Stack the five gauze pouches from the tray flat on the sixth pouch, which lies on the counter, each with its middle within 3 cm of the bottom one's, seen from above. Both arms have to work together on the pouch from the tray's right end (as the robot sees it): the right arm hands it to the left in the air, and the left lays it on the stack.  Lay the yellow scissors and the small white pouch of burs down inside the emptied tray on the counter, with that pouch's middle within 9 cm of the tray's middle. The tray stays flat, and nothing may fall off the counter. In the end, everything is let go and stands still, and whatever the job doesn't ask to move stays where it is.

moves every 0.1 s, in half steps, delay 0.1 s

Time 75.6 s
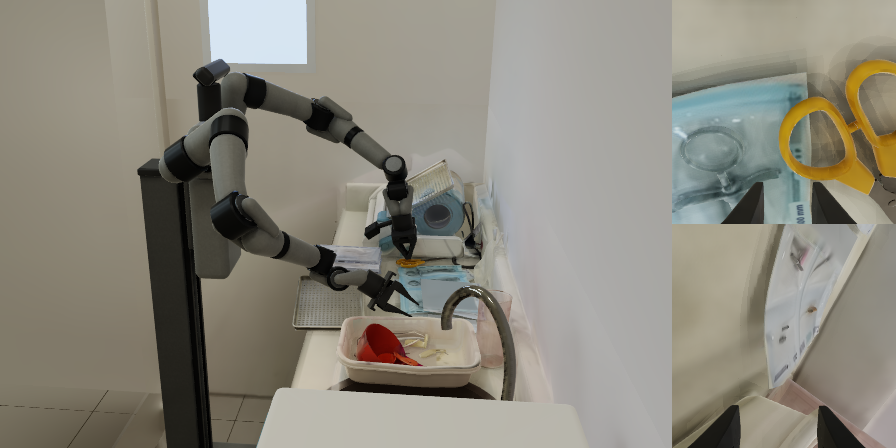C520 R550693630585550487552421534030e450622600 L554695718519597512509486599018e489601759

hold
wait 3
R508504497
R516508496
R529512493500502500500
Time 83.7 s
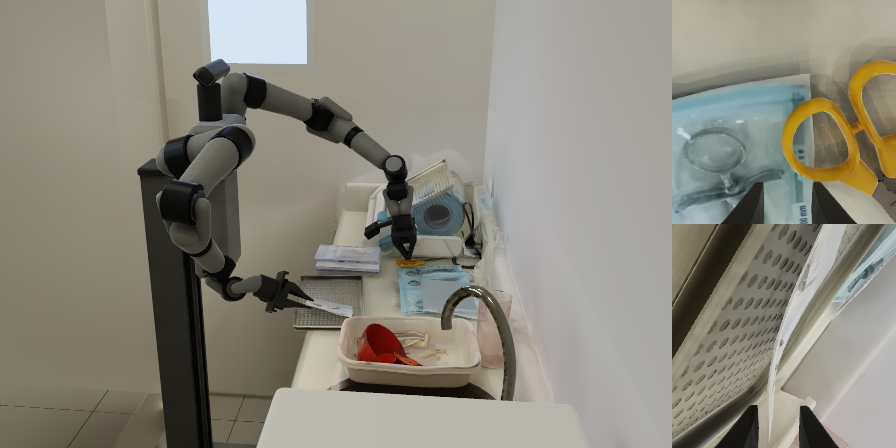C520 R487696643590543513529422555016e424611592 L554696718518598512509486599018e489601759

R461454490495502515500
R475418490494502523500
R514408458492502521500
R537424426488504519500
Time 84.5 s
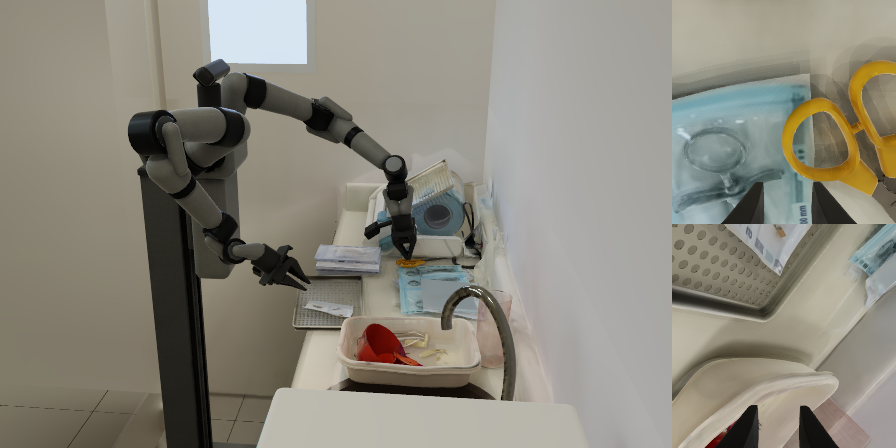C520 R487677628576564510547435560016e411577598 L554696718518598512509486599018e489601759

R536478438495502513500
R532480439495502511500e473486511
R530478443495502509500e477494508
R538476454497500506500
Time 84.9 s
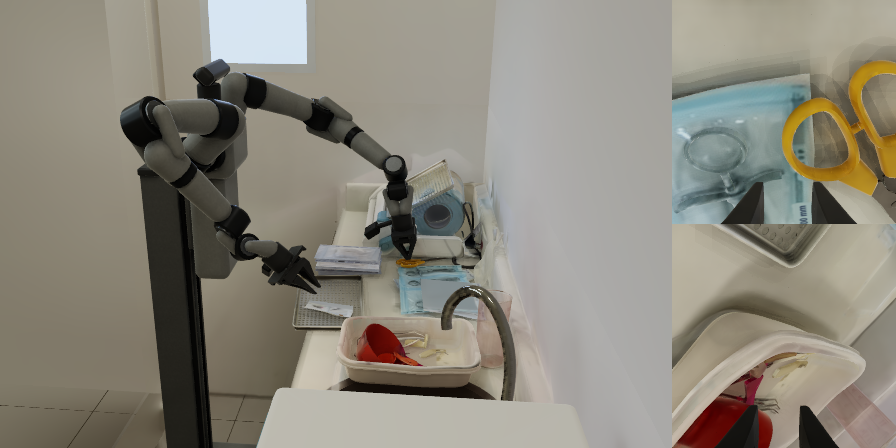C520 R492675617571571507553441561016e408573600 L554696718518598512509486599018e489601759

R543472466496500504500
R523488470499502508500
R512494481
R514492482498500502500
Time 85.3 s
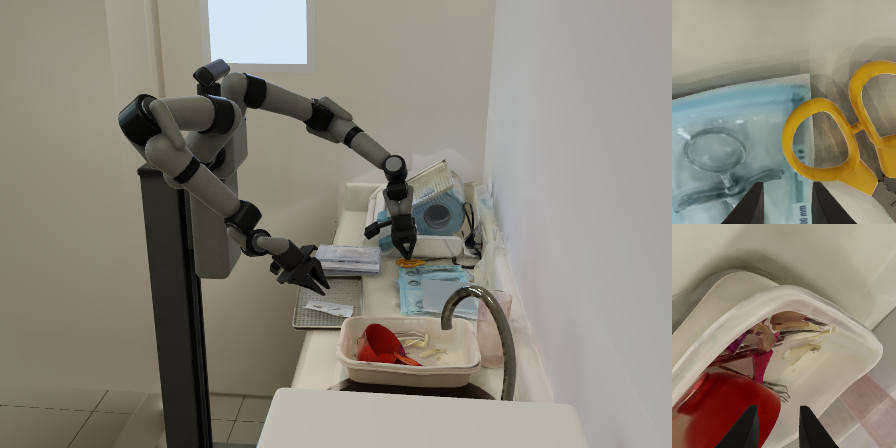C520 R497671610567574506555444562016e407572600 L554696718518598512509486599018e489601759

R513494487
R515490486500502502500
R511492489500502504500
R511494489
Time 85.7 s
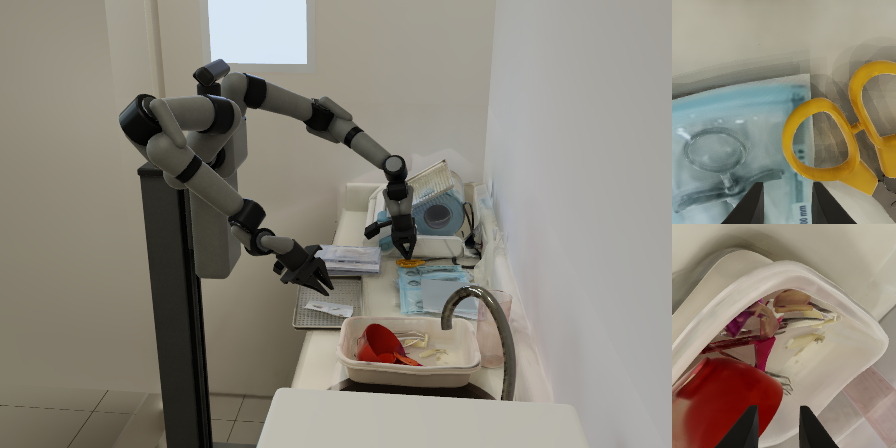C520 R499671607566575506556445562016e407572600 L554696718518598512509486599018e489601759

R511494489498500502500
R511494489
R509494493
R506496495
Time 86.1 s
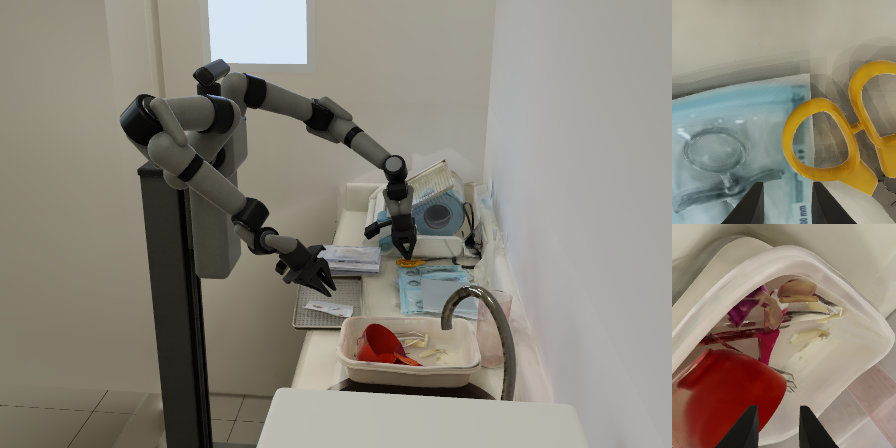C520 R501670605565576506557447563016e408572600 L554696718518598512509486599018e489601759

R504498502
R504498502
R504498502
R502496500
R502496500
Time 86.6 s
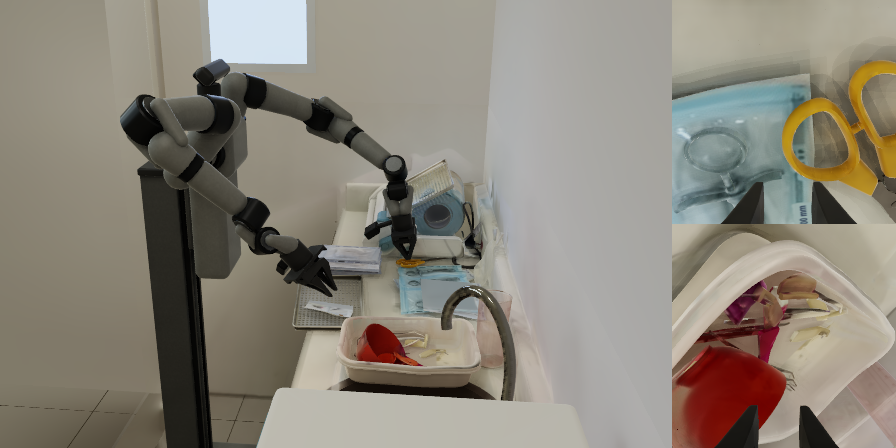C520 R501670605565576506557447563016e408572600 L554696718518598512509486599018e489601759

hold
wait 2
L500504500500500504500
L498508500499500506500
L498512500497500506500
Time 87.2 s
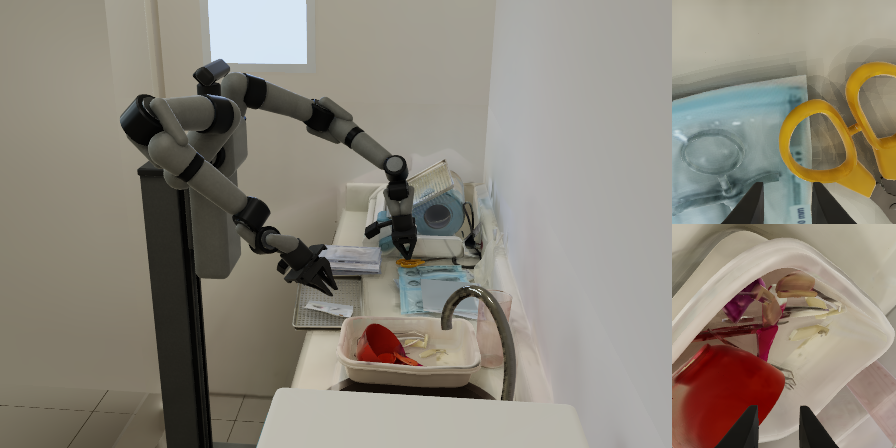C520 R501669605565576505557447563016e408572600 L554696718517598512509486599018e490601758

L496510498
L498508500498500504500
L498508498499500506500
L500510500499500506500
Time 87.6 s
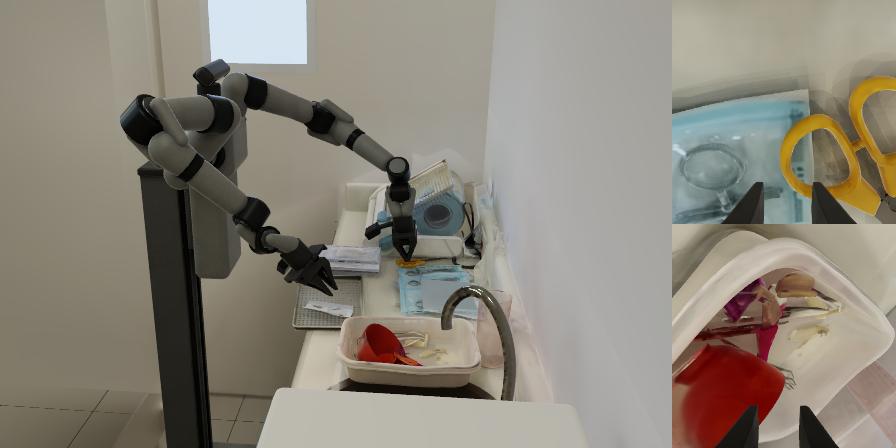C520 R501669605565576505557447563016e408572600 L553698719513599511510488599018e490603757

L498508498
L498510498
L500510498498500502500
L500512498498500504500
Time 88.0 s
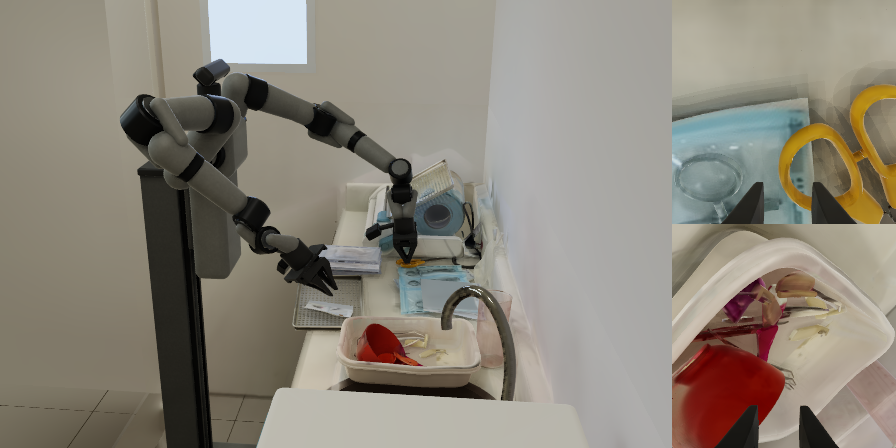C520 R501669605565576505557447563016e408572600 L553699719511599510510489599018e491604756

L500508498
L500508496
L500510498
L500512500
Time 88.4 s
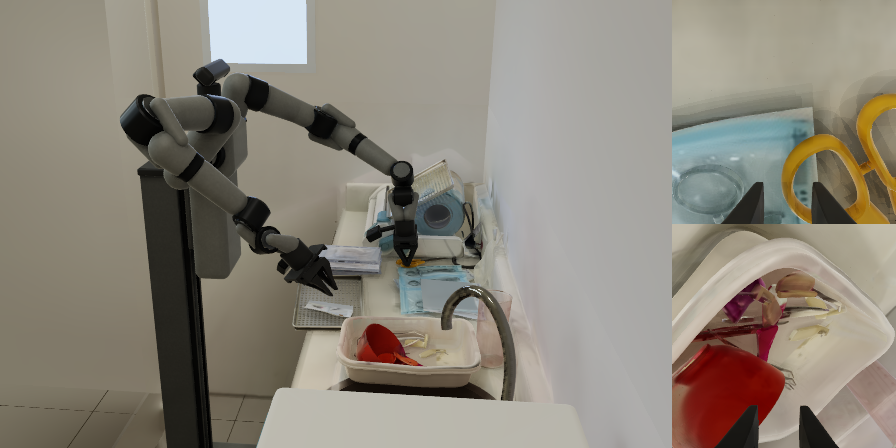C520 R501669605565576505557447563016e408572600 L553701719510599510510489599018e491606755

L500508500
L500504498
L502502498
L502504500
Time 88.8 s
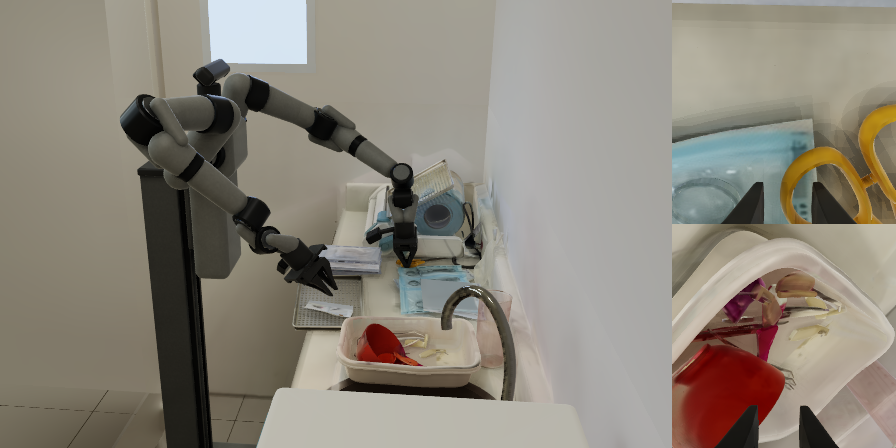C520 R501669605565576505557447563016e408572600 L553702719510599510510489599018e491606754

L502506500
L500506500
L500506500
L500506498
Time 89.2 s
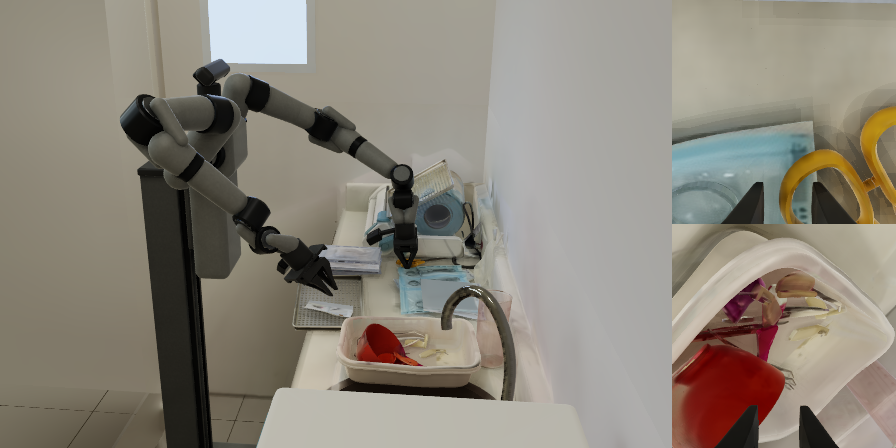C520 R501669605565576505557447563016e408572600 L554703719510599510510489599018e491607754

L500506500
L502506500
L502506500
L500506500
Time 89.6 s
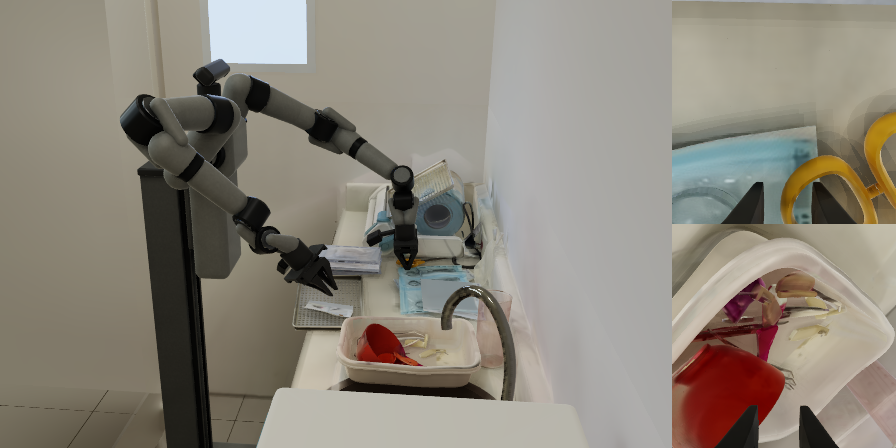C520 R501669605565576505557447563016e408572600 L554704719510599510510490599018e492608753

L500500500
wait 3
L500498500500500500492
L500494500500500500492
L500494500500500500490
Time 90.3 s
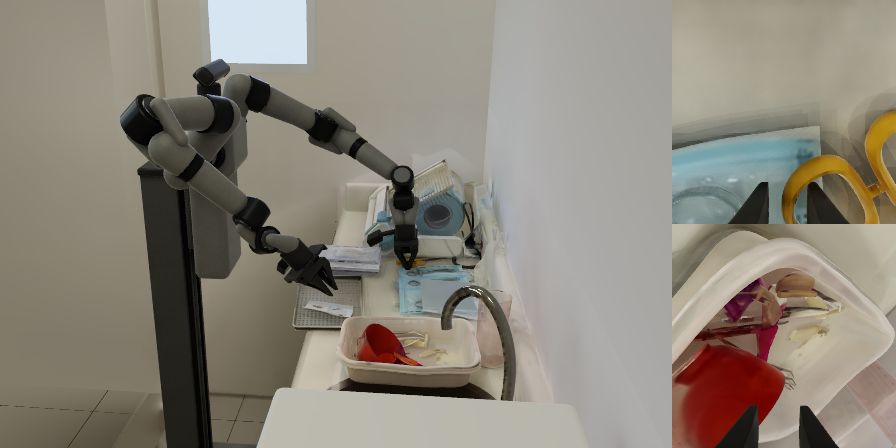C520 R501669605565576505557447563016e408572600 L554704719510599509510490599012e492608753

L500498500500500500493
L498498500500500500493
L498498500500500500495
L500498500500500500495
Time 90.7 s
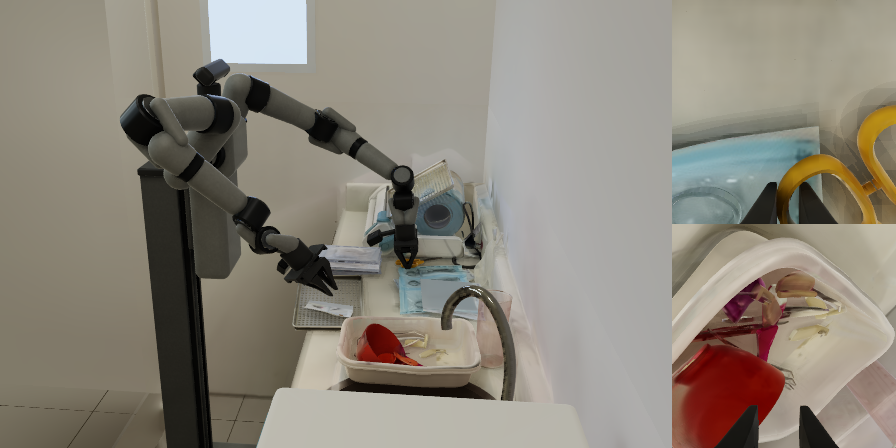C520 R501669605565576505557447563016e408572600 L554704719510599509510490599008e492608753

hold
hold
L498498500
L498496502
L494492497498502504492
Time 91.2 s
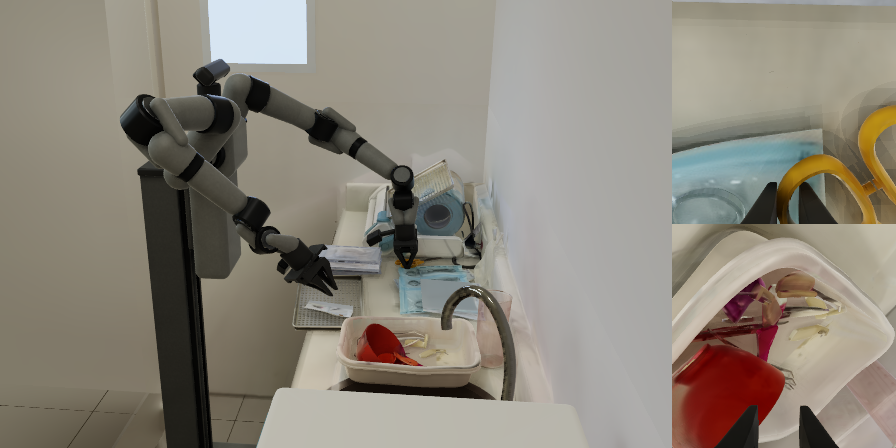C520 R501669605565576505557447563016e408572600 L553704719509599509510490599008e491608754

L489488495499504506492
L485488489497506506492
L487488487497508506492
L485488487497508506492
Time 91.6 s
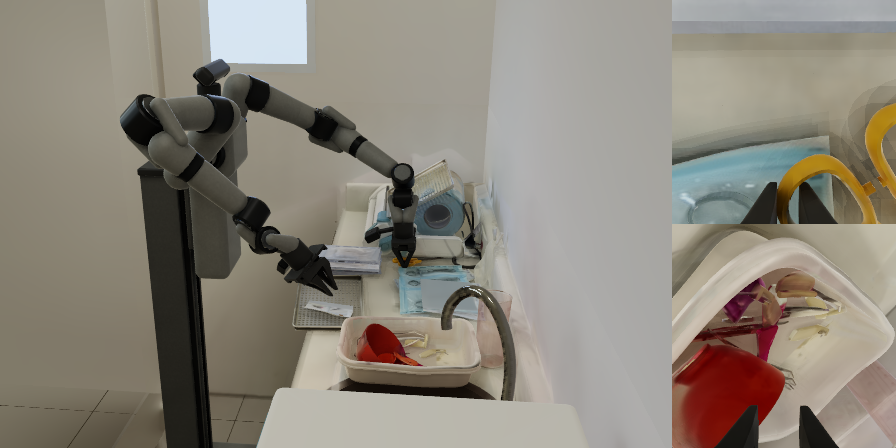C520 R501669605565576505557447563016e408572600 L551702718506600508514492599008e491607754

L485488487497506506492
L486486477498508502492
L487484471502512500492
L489482469504514500492
